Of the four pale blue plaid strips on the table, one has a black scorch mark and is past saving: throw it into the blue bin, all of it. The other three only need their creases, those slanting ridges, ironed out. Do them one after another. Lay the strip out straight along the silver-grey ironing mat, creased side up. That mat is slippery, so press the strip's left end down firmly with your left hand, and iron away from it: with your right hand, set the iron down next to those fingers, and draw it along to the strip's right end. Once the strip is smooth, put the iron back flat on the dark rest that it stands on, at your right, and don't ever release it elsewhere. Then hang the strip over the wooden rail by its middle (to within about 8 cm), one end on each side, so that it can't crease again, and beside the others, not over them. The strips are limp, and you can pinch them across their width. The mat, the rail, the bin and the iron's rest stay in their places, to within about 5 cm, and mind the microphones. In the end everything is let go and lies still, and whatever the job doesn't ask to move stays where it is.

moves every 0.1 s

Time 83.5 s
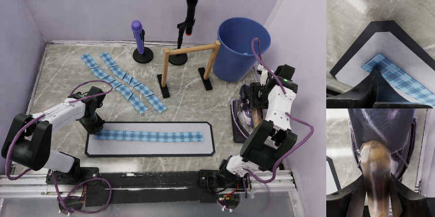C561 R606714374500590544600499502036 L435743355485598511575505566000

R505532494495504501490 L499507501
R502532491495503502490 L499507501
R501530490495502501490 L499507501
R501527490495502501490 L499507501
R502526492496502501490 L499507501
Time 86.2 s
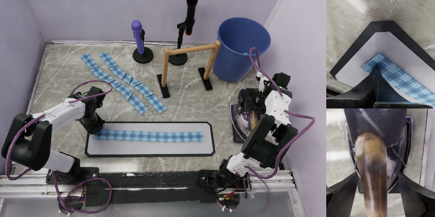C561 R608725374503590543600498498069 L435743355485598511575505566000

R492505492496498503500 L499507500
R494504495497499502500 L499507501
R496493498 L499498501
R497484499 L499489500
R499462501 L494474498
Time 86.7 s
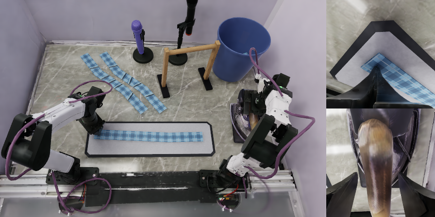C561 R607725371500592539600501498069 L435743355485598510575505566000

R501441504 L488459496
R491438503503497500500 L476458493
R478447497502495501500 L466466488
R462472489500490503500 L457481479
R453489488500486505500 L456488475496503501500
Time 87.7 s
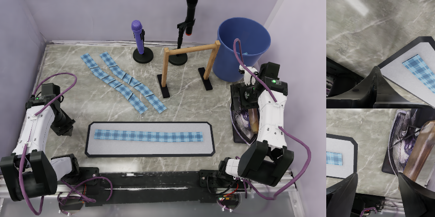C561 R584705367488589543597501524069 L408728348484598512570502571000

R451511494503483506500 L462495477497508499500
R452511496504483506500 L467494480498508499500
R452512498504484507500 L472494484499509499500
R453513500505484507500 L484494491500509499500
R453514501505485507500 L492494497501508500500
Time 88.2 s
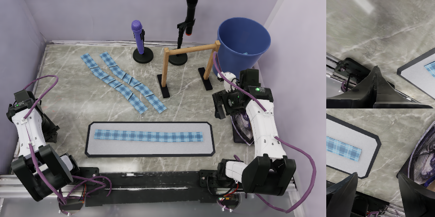C561 R567709363475588540588504547069 L396728341485598509572504569000

R453515501505485507500 L498494501502506500500
R452514501505486507500 L499494503502504500500
R452514502505486508500 L499494503502502500500
R452515502505487508500 L499494503
R451515502505487508500 L499495503
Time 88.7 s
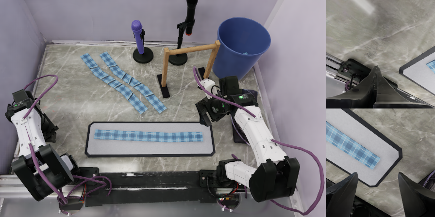C561 R550715360463586536575505565069 L396727341486598511575504566000

R451514501505487508500 L500497501
R450513501505486508500
R450513501505486508500
R450514501505486508500
R449517500503486508500
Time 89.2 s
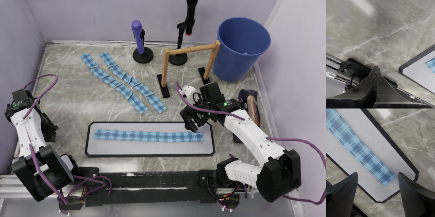C561 R534720357452582531559504580069 L396726341486598511575503566000

R449518500503486508500
R448517499503486508500
R448516499503486508500
R447515498503486509500
R448516498503486509500
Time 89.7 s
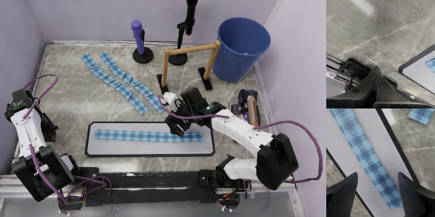C561 R518726355444579523541503591069 L396726341486598511575503566000

R448517496502485508500
R447516496502485508500
R447515495503484508500
R446513496504483509500
R446508498505483510500
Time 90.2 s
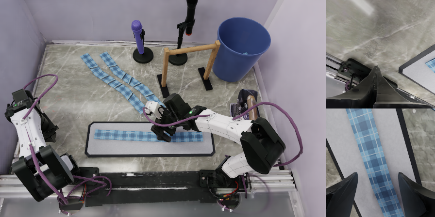C561 R503735350439578512524504597069 L396726341486598511575503566000

R455502502505487509500
R457498504505488510500
R460495505505490510500
R461496503504490509500
R464498501504490508500
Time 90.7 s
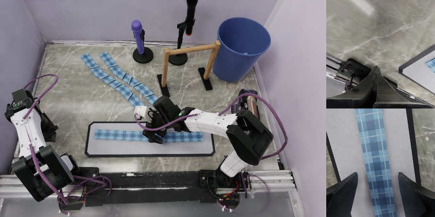C561 R493738350435576506512502599069 L396726341486598511575503566000

R470497502503492507500
R473496503503493507500
R475496503502494507500
R475497502502494507500
R475497501502493507500
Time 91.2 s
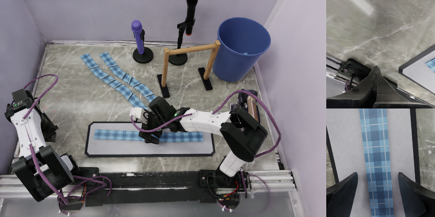C561 R489739349434575504506500600069 L396726341486598511575503566000

R475497501502493507500
R475497501502494506500
R477496502501495506500
R480495502501496506500
R483495502501497506500
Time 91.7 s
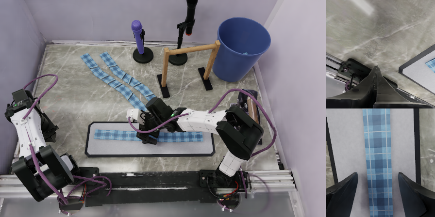C561 R486739349433574502503500600069 L396726341486598511575503566000

R485495502501497506500
R485495502501497505500
R486496502501497505500
R487496502501498505500
R490497501500498504500
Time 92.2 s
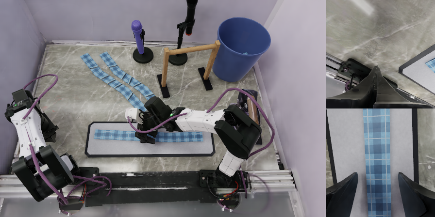C561 R483739349430572501501499600069 L396726341486598511575503566000

R494498500
R497498500
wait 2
R502501500
R502501500
R502501500
R502501500
R502501500
R502501500
R502501500
R502501500
R502501500
R502501500
hold
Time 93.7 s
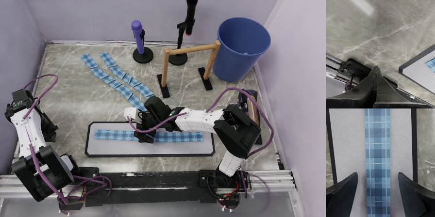C561 R482738349429570500500499600069 L396726341486598511575503566000

hold
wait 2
R500505500
R500509500
R500510501
R500512501
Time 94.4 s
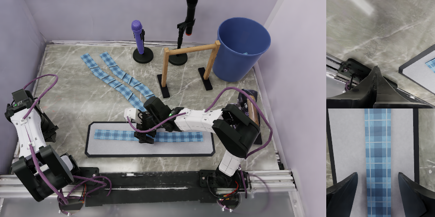C561 R482739349429571500500500600069 L396726341486598511575503566000

R500512501
R500513500
R501515499
R502516498
R503515497
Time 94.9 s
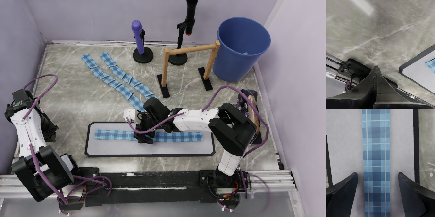C561 R481742350429570500500499600069 L396726341486598511575503566000

R503512498
R503509498
R504508498
R504508497
R505509497
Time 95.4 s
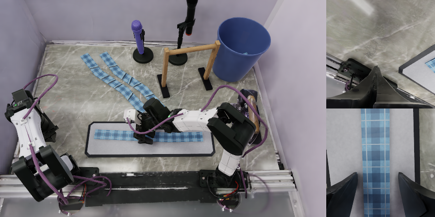C561 R481743350429570500499499600069 L396726341486598511575503566000

R504508497
R503506498
R503506497
R504505497
R504505497499500497460
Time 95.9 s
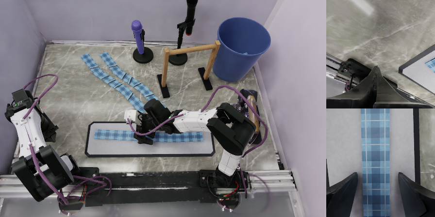C561 R481743350427569501499498600064 L396726341486598511575503566000

R504505498499500497460
R504505497499500497469
R505505498499500497485
R505505498499500497485
R505505498499500497485
R505505498499500497490
R505505498499500497490
R505505498
R504504499
R504504499
R504504499
R503504499
R503504498
R504494499500502499490
R505485500501505500490
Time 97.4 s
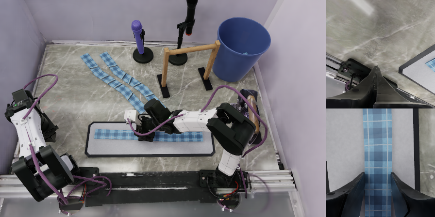C561 R481743350427569501499497600044 L396726341486598512575503566000

R510463505502510502490
R515441509504515505490
R521424519507519509490
R509429521508515513490
R512428530509517515490
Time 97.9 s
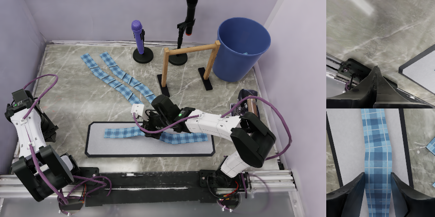C561 R490730351430570512512495599044 L396726341486598512575503566000

R518432533509518514490
R525424538510520515490
R515429532511516515490
R514423534512515517490
R514419535513516517490
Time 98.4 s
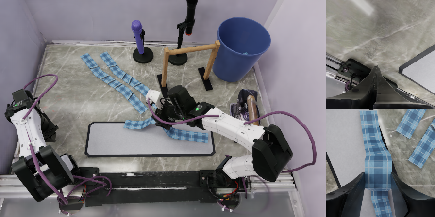C561 R502718359431568527530493595044 L396726341486598512575503566000

R509427532512513516490
R514415536515515518490
R504428527514510516490
R511422531514512517490
R506431526513510515490
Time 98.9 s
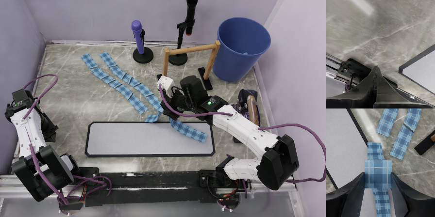C561 R510706367433563540544491589044 L396726341486598512575503566000

R514420531515513517490
R506428524515509516490
R515417529516512517490
R508427524516509515490
R516416529517512516490
